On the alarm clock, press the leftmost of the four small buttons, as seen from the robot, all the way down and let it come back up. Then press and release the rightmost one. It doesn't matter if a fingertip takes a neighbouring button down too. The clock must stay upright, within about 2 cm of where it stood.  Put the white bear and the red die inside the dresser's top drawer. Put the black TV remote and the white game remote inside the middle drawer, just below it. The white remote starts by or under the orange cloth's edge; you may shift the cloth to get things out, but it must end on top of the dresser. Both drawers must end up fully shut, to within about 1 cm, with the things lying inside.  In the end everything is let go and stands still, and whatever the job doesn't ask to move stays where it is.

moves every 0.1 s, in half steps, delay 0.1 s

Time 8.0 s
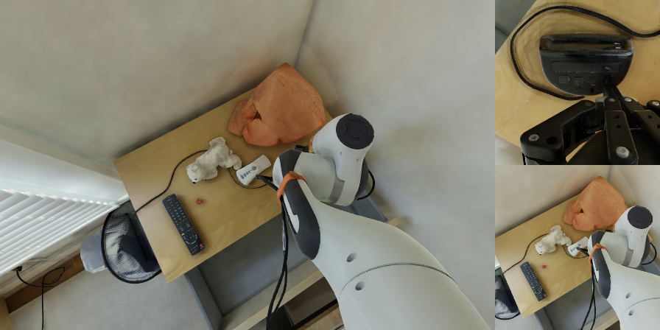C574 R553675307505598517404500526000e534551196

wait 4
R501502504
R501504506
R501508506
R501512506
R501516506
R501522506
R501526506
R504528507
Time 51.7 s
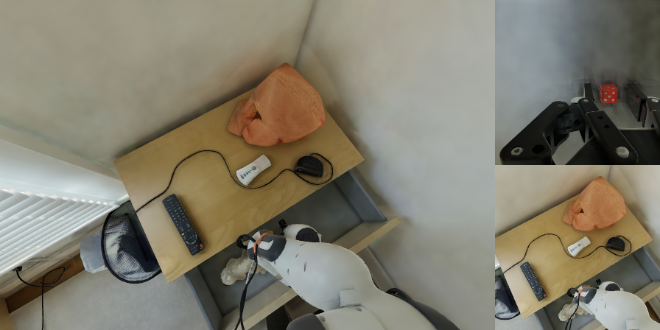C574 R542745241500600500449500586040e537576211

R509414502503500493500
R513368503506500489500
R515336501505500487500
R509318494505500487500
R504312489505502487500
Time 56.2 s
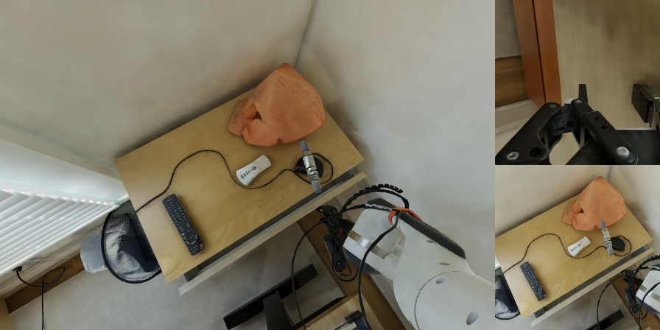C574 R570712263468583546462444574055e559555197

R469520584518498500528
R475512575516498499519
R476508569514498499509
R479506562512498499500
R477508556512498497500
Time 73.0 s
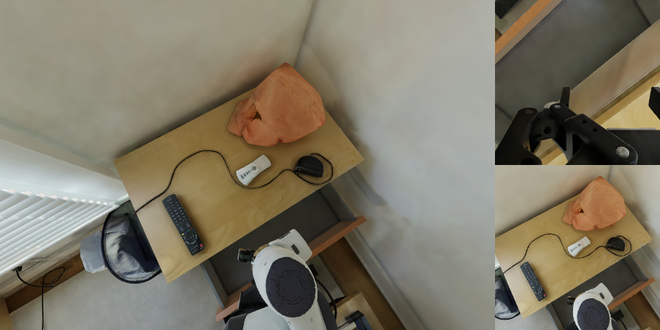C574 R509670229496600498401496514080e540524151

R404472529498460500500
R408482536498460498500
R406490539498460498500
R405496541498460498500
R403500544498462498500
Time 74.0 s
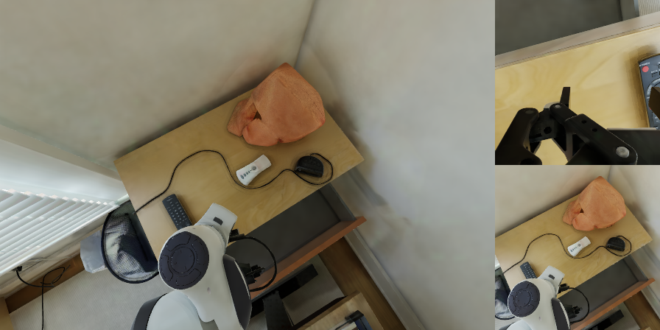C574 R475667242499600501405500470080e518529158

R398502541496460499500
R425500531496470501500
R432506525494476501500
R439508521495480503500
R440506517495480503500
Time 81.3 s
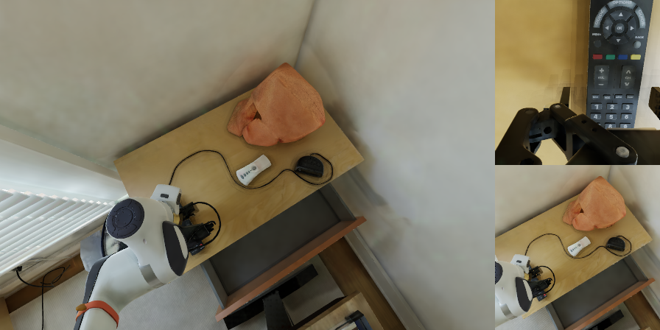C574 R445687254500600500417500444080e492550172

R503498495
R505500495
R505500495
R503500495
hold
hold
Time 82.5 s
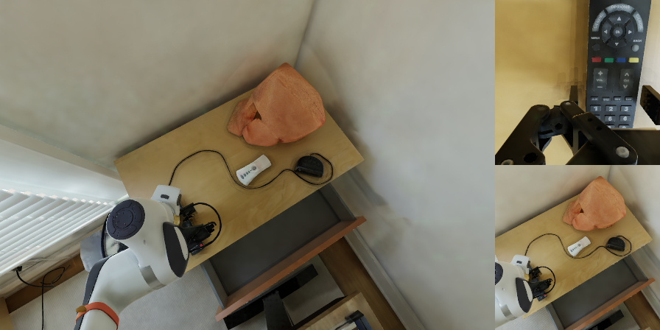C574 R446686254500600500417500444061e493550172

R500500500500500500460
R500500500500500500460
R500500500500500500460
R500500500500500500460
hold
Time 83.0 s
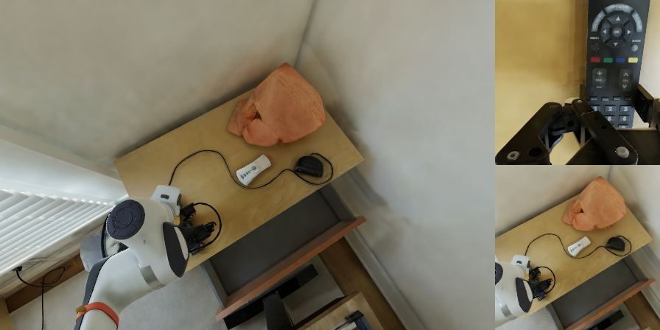C574 R446686254500600500417500444049e493549171

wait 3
R505462493500506500490
R509422486500514500490
R527406465502530500490
R545402445503546497490
R562428425505554495490
R569456411505556493490
R573476411507556492490
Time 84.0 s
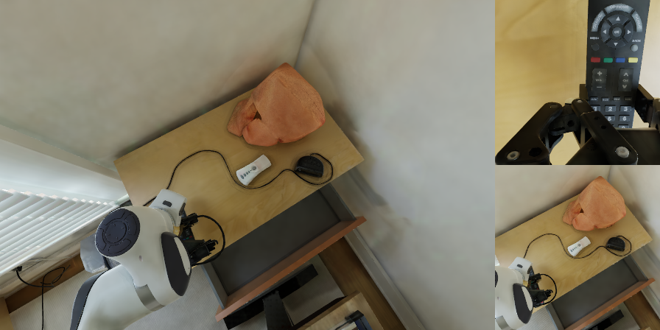C574 R450674247500600500408500462049e500540164

R570486417511554494490
R567486422511554495490
R565484424512556497490
R564480427512556499490
R562478427512556499490
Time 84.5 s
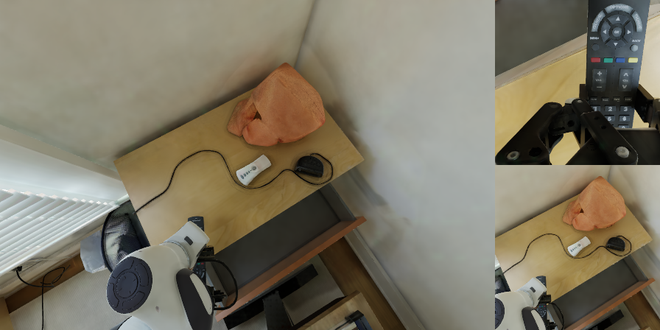C574 R464673231506600502400506494049e510531156

R560476426513556501490
R556476427511556502490
R554480429511558504490
R553484431511560504490
R548496440513560503490
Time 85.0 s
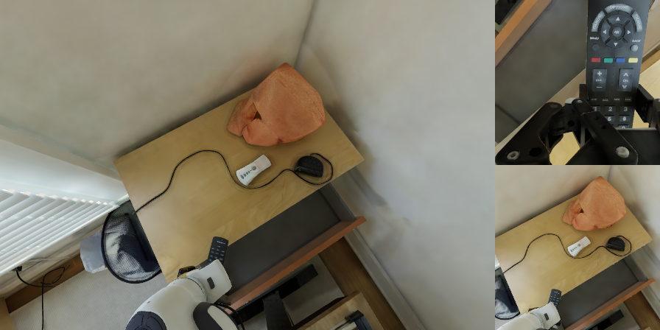C574 R476672216511599505404509527049e525526152

R544506449513562503490
R537530463510554506490
R531552475508548507490
R529568483506542507490
R522584499506536507490
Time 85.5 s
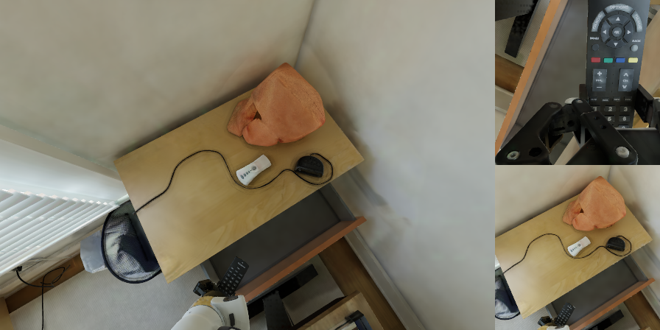C574 R484677204511599504417507555049e532524151

R515594513503532505490
R512602526505528503490
R510608535504524499490
R510614537506520499490
R506614538504520499490
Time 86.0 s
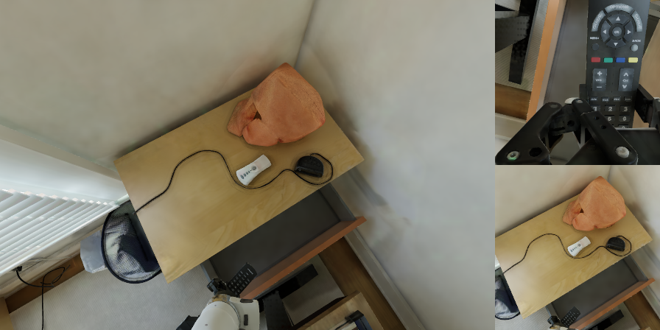C574 R487692201505600501429503570049e516529155

R502616538502520502490
R498616537500520502490
R495618534499520504490
R492620530499522504490
R491622526499522506490
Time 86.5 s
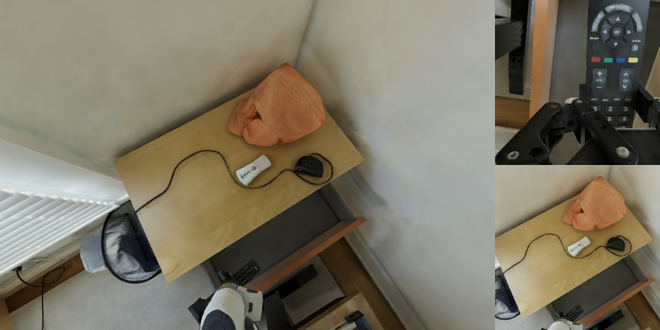C574 R490710203504600501437502578049e503542172

R493624524499522506490
R493626522499520506490
R492628520499518504490
R492628518501516504490
R489628517501512504490
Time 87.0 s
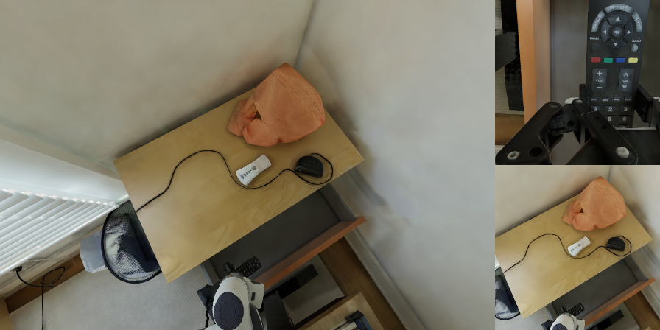C574 R491728204502600500445501583049e501559190

R491630514500510502490
R490630512500508502490
R493630514
R493630514
R495630513
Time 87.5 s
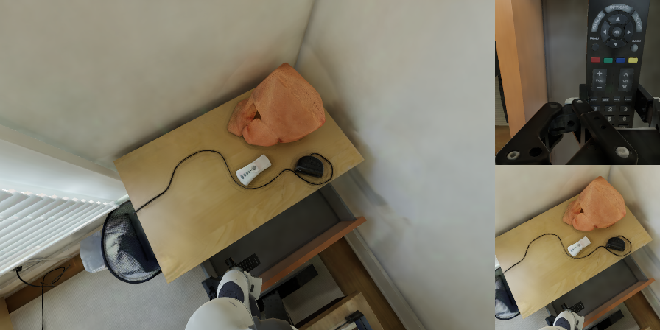C574 R490746205501600499448502586049e498578199

R497632513
R499632513
R501632512
R503632512
R505632513
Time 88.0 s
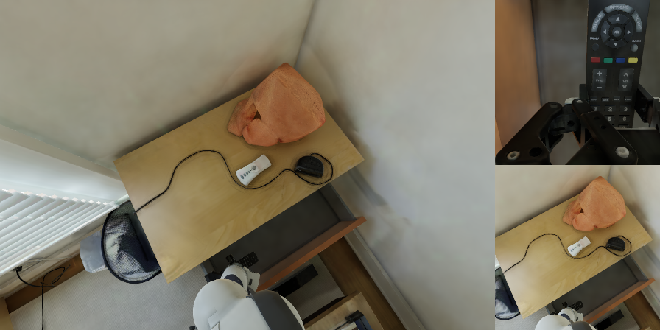C574 R489765205501600498450502586049e496597203

R507632513
R509632512
R511626512
R510614510
R510600508
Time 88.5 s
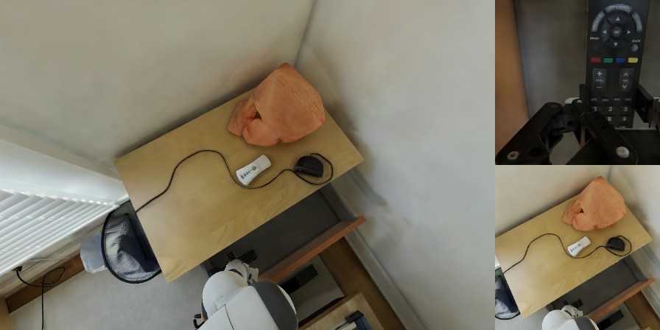C574 R489783205500600499450501587049e497615202

R510580506
R511568504
R511560502
R513556501
R514552499
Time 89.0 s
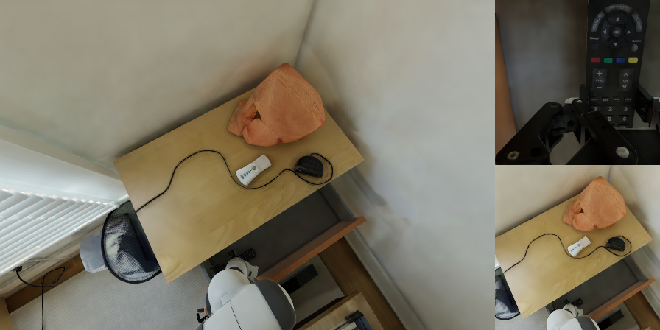C574 R488792206499600500451500587049e498625201

R514550499
R516548497
R516546497
R516544497499494496490
R515538495499494496490
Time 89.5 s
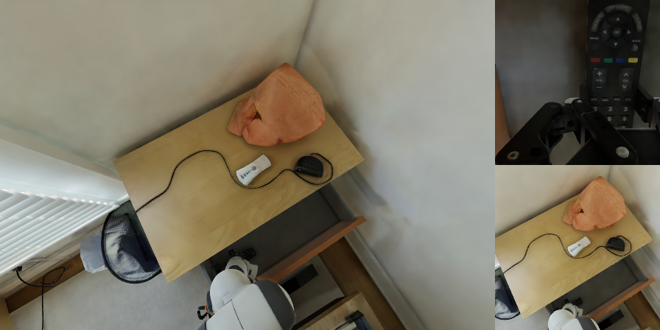C574 R488797207499600500451499587049e499629200

R515532495
R515528495
R515524495
R517524494
R515520495
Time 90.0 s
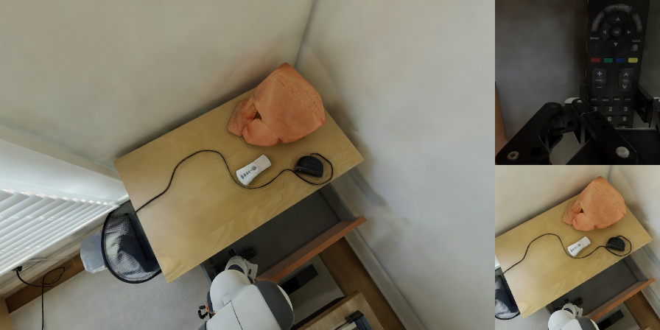C574 R488799207499600500449500586049e498631199

R509516496
R503508497
hold
hold
hold
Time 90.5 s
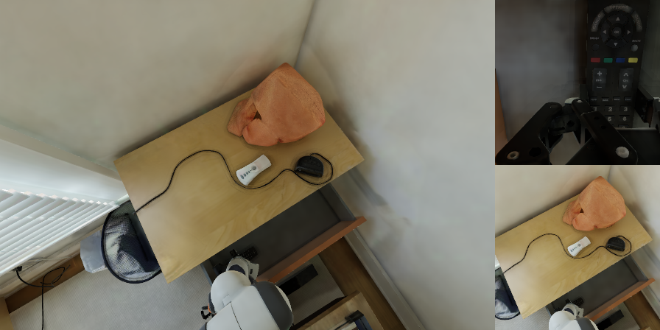C574 R490801206501600500448501585049e498633198

hold
R498500500500502502525
R498500500500502502525
R498500500500502502525
R500500500500502500518
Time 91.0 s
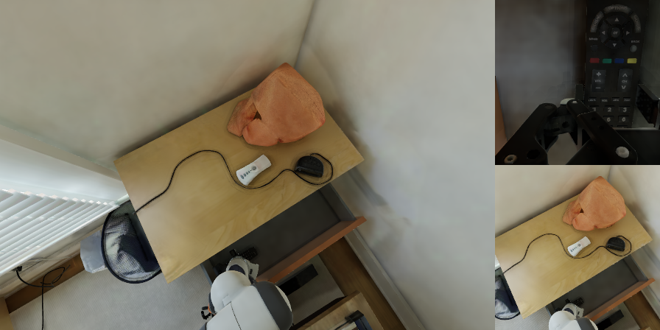C574 R490801206500600500449500586061e498633198

R502500500500502500509
R502500498
hold
hold
hold
hold
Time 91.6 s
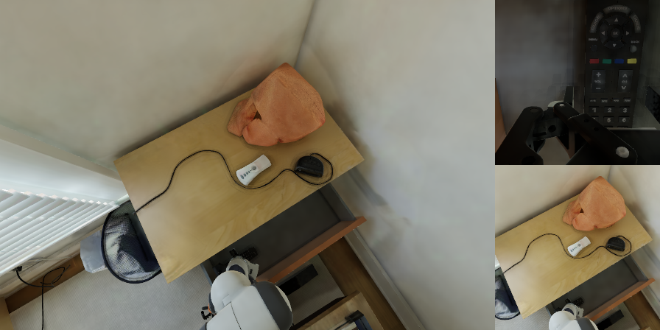C574 R490801206500600500449500586075e498632198

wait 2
R500458500
R500418500
R502370500
R503330495
R507356492
R510342488
R515332486
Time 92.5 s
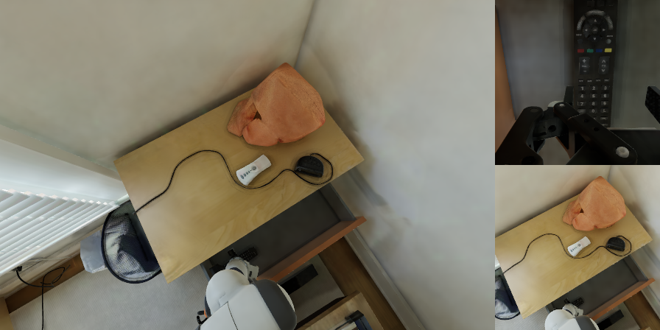C574 R489785208499600502450498587075e497618202

R522318489
R522354489496494499500
R527346492496494499500
R539340500496494499500
R548326506496492501500
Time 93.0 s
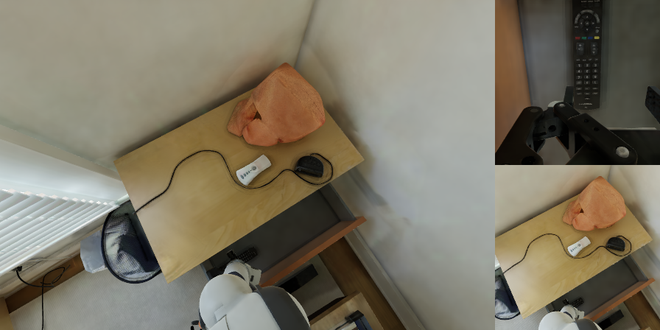C574 R490762209499600502451498587075e499595204

R541360501494492499500
R544354503494492501500
R546348506494492501500
R549334510494490501500
R540366504494492501500
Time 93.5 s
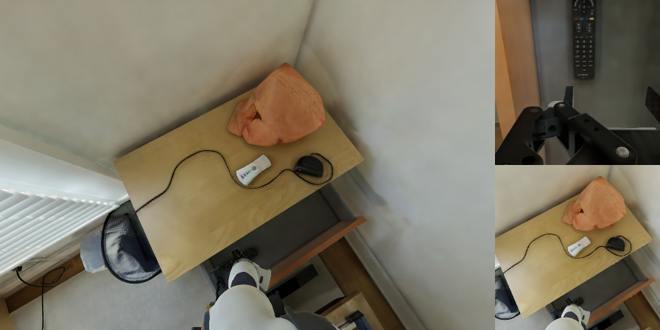C574 R497739213499600501450498587075e508572202

R540356506495490503500
R544348507495490503500
R550334512497490503500
R552320515497490503500
R542358507498490502500
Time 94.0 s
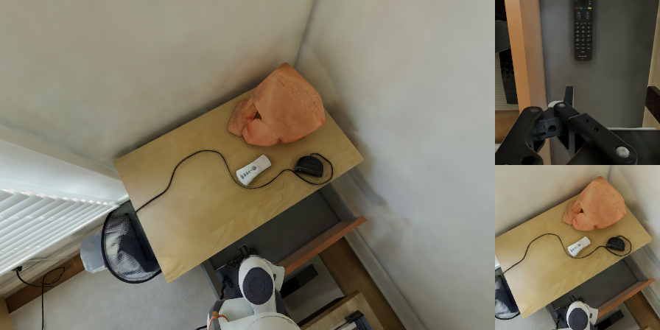C574 R504717218497600499449500586075e519550191

R544356505498490502500
R546352506498488502500
R554340513498488502500
R554328531498488502500
R541368520500490502500
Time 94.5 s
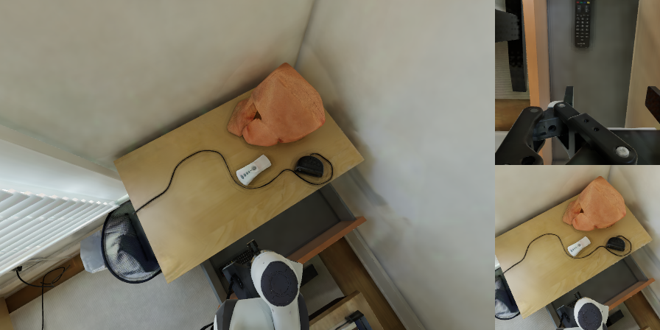C574 R511693224495600496447501585075e528532170

R537370529502490502500
R524384554502490502505
R519386586500490500505
R510408602502492500500
R503432606502492498500
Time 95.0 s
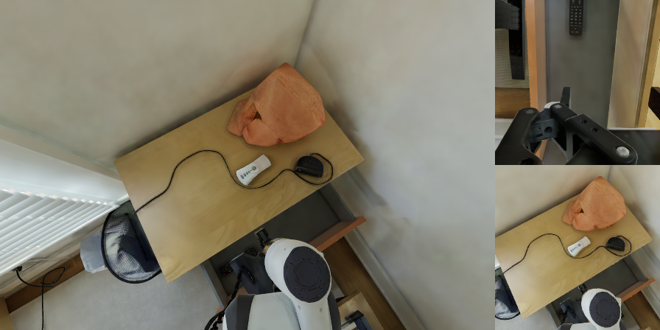C574 R516671234494600497446499584080e535525154

R493462602499492496500
R489482599499492496500
R483498602497494495500
R482508604497496495500
R480510607497498495500
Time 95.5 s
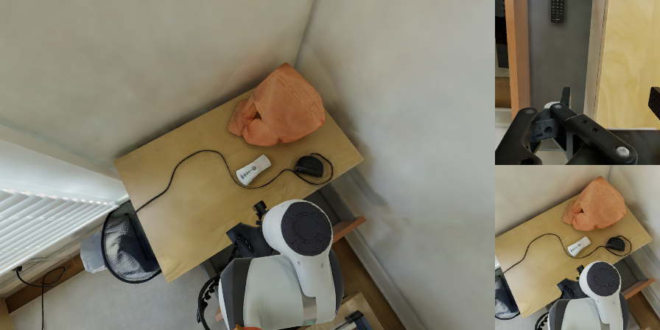C574 R514663251495600499444498582080e535526159

R478510607
R478508607499498494500
R476508607499498494500
R476506607499498494500
R474506608499498494500
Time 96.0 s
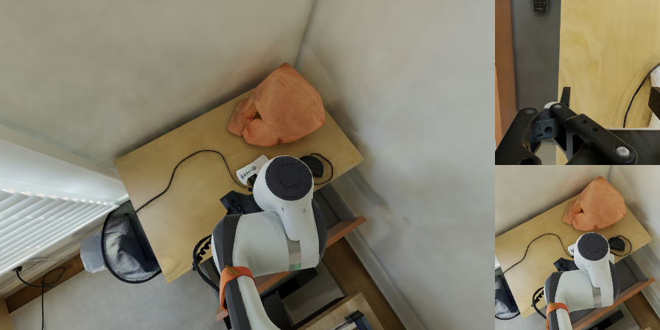C574 R511664269496600500443498582080e532532173

R472506608499498494500
R472508608501498494500
R475512604501498494500
R480516594499498494500
R482516580499498494500
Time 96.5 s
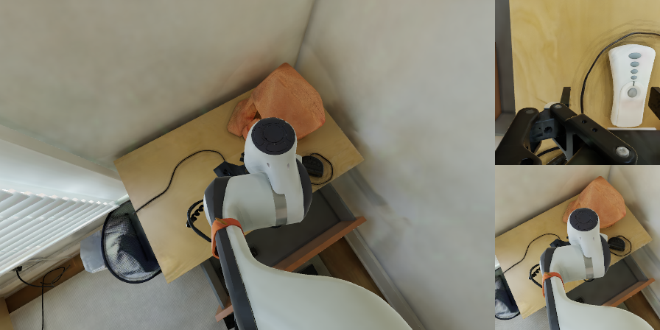C574 R507665287498600500443498582080e529540185

R488520566499498494500
R492520555
R493518544
R494516536
R494512530
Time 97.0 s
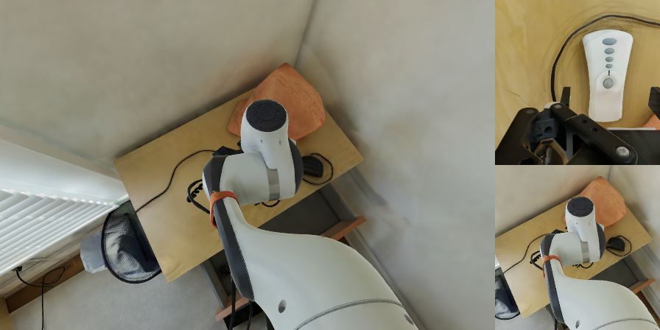C574 R506669297498600500443499582080e527548192

R495510526
R495508524
R496506519
R496504517
R497504515
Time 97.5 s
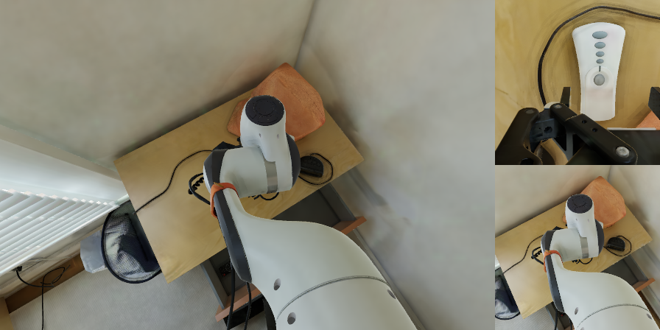C574 R506672300498600500443499582080e527551196

R496502511
R496500509
R497498505
R497496505
R497496503
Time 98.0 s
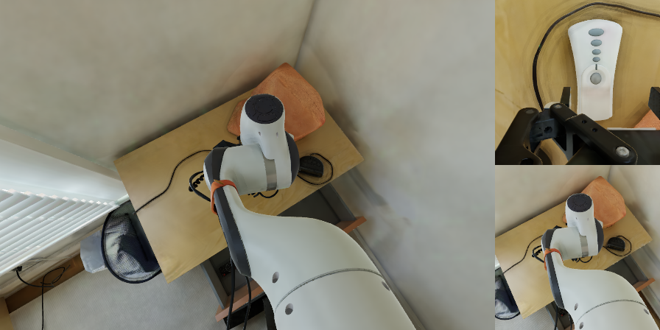C574 R506673301498600500443499582080e527552197

R497496503
R497496503
R497498503
hold
hold
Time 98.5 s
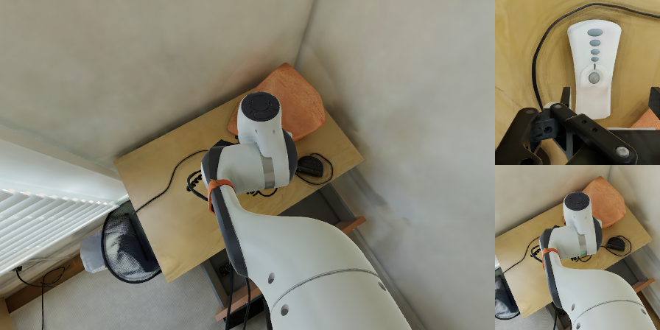C574 R505672302500600500442500581080e526553197

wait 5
R504520491
R509536486
R512548481
R511544483
R508540488
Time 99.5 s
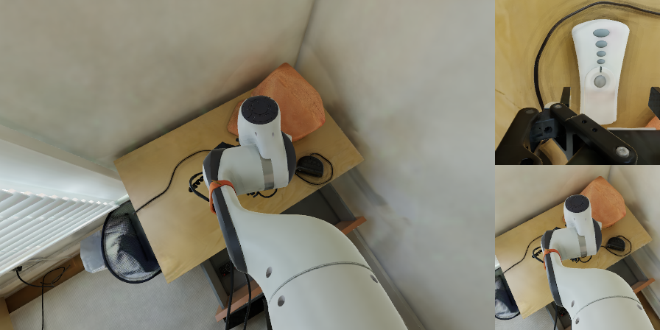C574 R506676301501600498442502582080e526554198

R505534493
R503528497
R502526498
R502524498
R502522498
